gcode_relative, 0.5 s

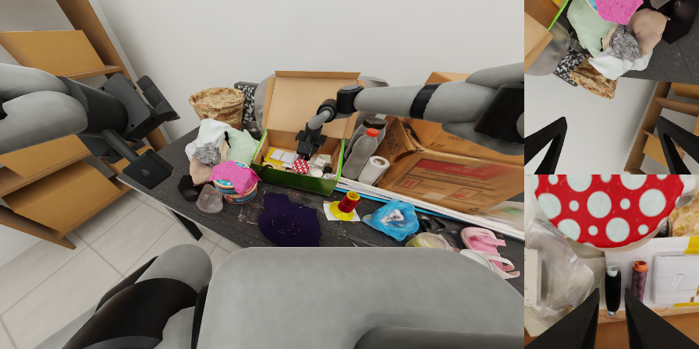R 532 -115 87, -2 -1 -100, 47 88 -1, 25. L 325 267 325, 79 0 -61, -35 82 -45, 89. Base. Camera 63 60 463, 70 1 -71, 0 -100 -1

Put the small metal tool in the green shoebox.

T1 G91 G1 X-26.5 Y-20.9 Z92.4 A0.1 B-1.6 C2.4 S80.2
T2 G91 G1 X0.0 Y0.0 Z0.0 A0.0 B0.0 C0.0 S89.1
M100 (base) 0.0 0.0 0.1
